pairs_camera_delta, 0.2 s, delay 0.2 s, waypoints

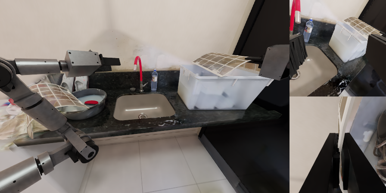R 600 -213 562, -17 -45 88, 25 84 48, 3. L -143 -138 430, 69 -24 69, 69 -9 -72, 72. Base. Camera 477, 1 -87 -50

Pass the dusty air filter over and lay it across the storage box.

R: position x=-1 y=-2 z=-1 rotation rx=+0.1 ry=-0.4 rz=-0.4 grip=+42 | L: position x=+0 y=+0 z=+0 rotation rx=-0.2 ry=+0.2 rz=-0.2 grip=+1 | base forward=+0 left=+0 turn_left=-0.1
